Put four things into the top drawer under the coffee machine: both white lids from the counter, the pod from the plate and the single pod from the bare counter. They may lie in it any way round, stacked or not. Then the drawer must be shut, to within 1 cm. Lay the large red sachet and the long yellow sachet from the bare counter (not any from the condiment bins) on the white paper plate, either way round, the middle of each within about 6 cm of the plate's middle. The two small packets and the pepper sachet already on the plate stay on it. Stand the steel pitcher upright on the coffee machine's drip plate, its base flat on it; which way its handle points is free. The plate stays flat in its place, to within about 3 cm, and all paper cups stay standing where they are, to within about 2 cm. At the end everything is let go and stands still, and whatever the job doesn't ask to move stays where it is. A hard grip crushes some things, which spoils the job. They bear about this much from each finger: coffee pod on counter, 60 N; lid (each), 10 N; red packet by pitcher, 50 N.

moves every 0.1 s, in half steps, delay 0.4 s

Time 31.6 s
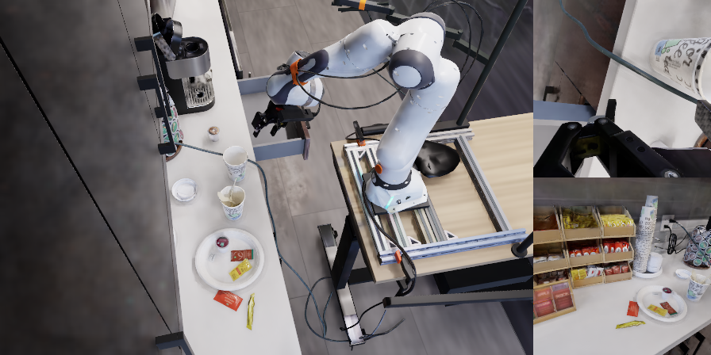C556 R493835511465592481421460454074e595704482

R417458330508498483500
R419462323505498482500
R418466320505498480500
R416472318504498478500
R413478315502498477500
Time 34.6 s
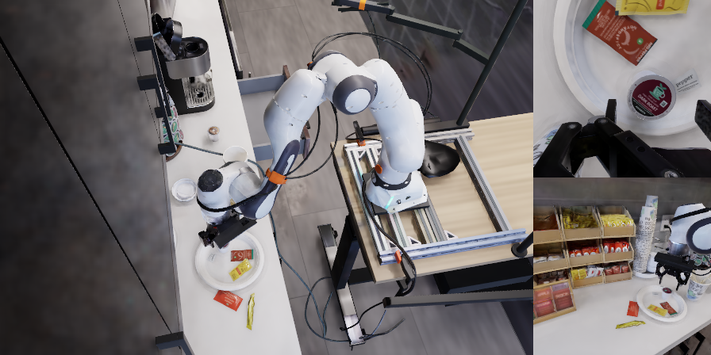C556 R463856427500600500423500437074e549726479

R507496502
R507496502
R507496502
R507496504
R505496503
R505496503
R503496503
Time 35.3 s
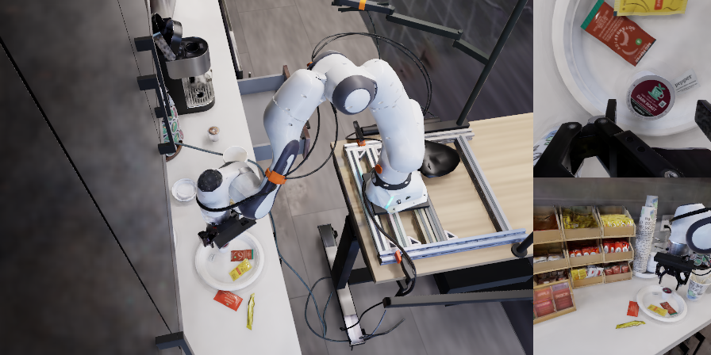C556 R464856427500600499422500437074e549726479

R502496501
R502498501
hold
hold
hold
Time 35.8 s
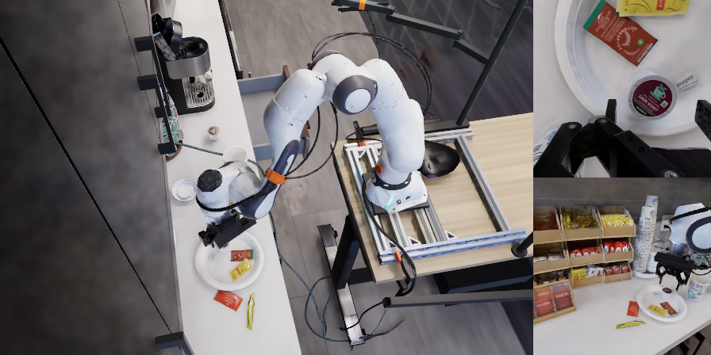C556 R464855427501600500422500437074e549726479

hold
hold
hold
hold
R500518500
R502536499
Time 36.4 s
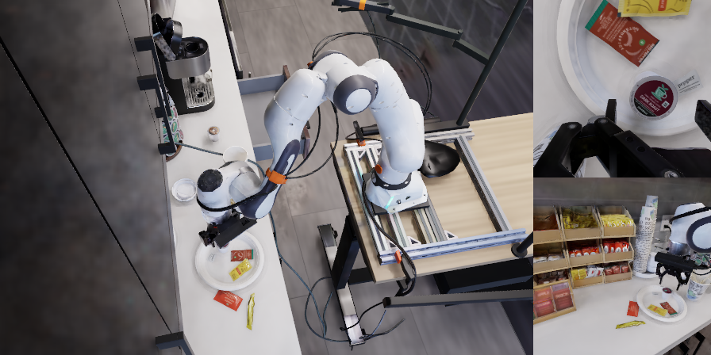C556 R465855427501600500423501437074e549726478

R499552498
R494564495
R488564493
R483560492497500505500
R481546493498500507500
R479532494500500506500
R481524493500500506500
R481518493500502506500
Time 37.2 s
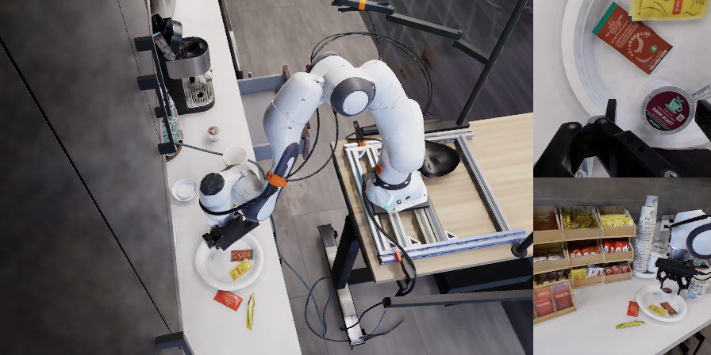C556 R467862428503600500423502436074e548728478

R481518493500502506460
R481518493500502506460
R486518494499502504460
R488514495499502502460
R491508496500502500460
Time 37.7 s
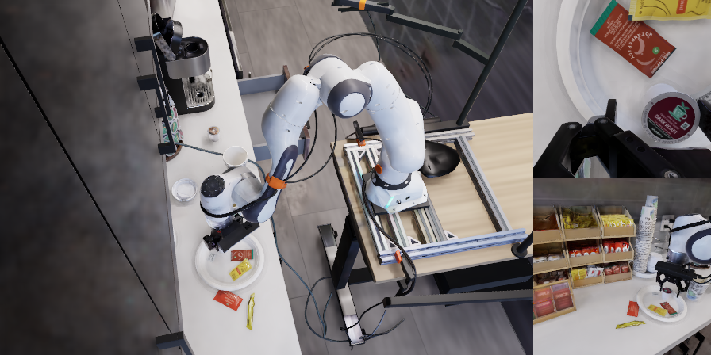C556 R466864428502600500423501436071e546729478

R493508496500502500460
R493508496500502500460
R497508497
R498508499
R500508500
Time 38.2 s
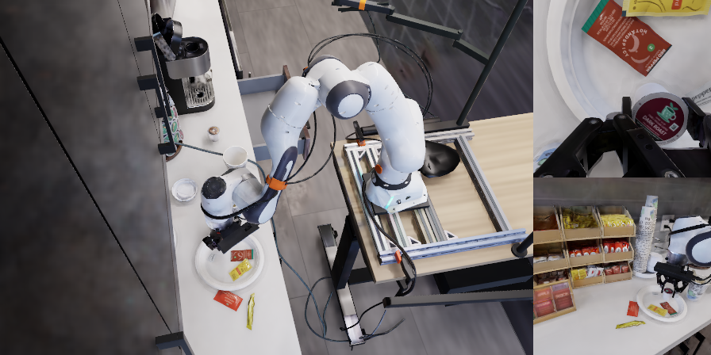C556 R465865427500600500423500436050e546730478

R500508500
R502508499
R502508499
R502508499
R502508499
R502508499
R502508499
R502508499
R502508499
R502484499
R502460499
R506414505
R510368507499498498490
R529324527501494498490
R547298547503490497490
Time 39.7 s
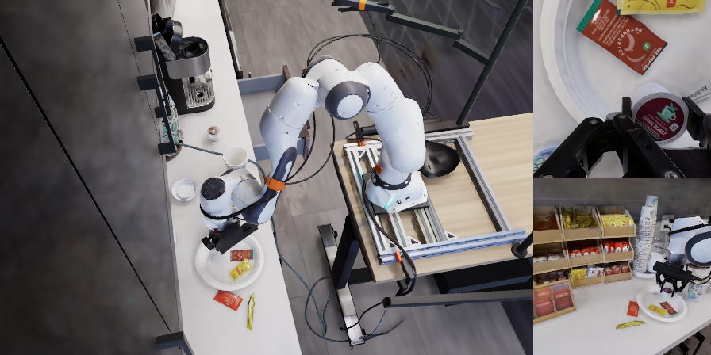C556 R464864427499600500423499437050e548728478

R575306580503482497490
R604326607503478497490
R631372637505472496490
R649410654507470496490
R658450664507466496490
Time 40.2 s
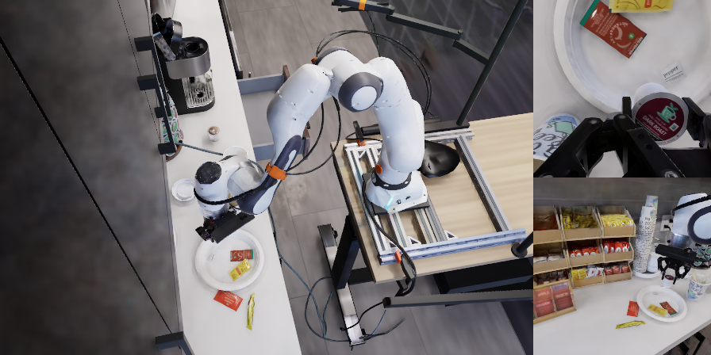C556 R462841428498600498424497436050e558720478

R661476666506466498490
R654496670506466498490
R641508669504464501490
R623518671503464503490
R607526669502464506490
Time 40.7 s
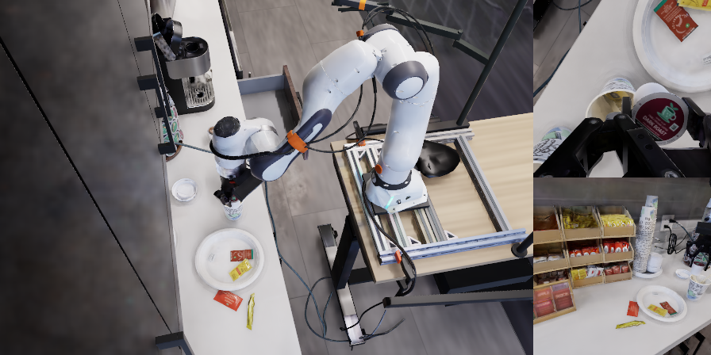C556 R482826456501600498437499422050e584707477

R592532667500464506490
R584536665499464504490
R570542663499464504490
R563546665499462504490
R552552666501462502490
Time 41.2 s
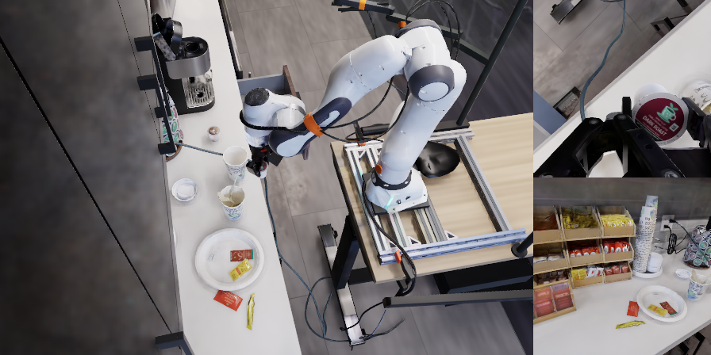C556 R499831485502600500453501412050e598704476

R544560664501462502490
R533566663500462500490
R527570663500462500490
R519572665500462500490
R512572669498462501490
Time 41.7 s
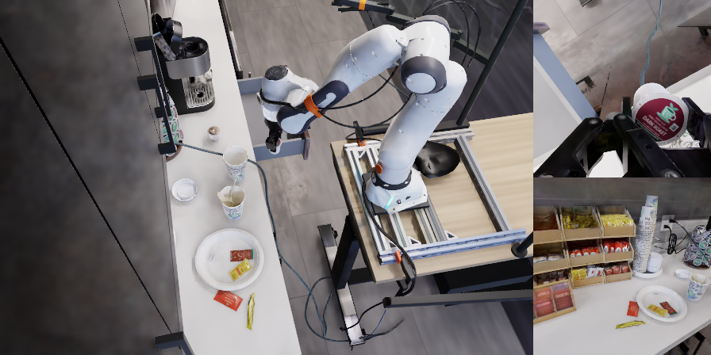C556 R510840517500600499471499404050e596704483

R508574671498462501490
R506576671498462501490
R505586667498464501490
R503594662498466501490
R500614644498468501490
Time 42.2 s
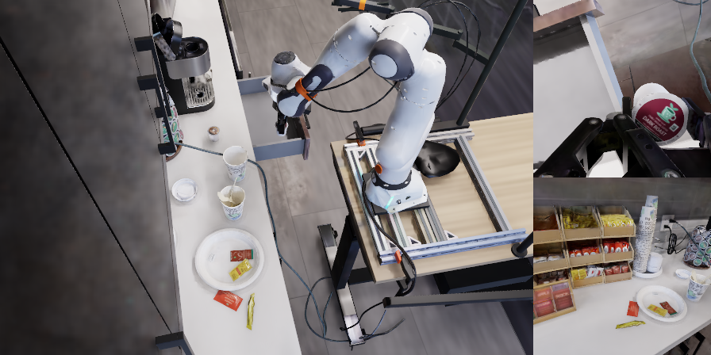C556 R516854548500600499491499400050e583709497

R496632630497472503490
R491652590497478503490
R488666558497484503490
R481652526497490503490
R478632509497494505490
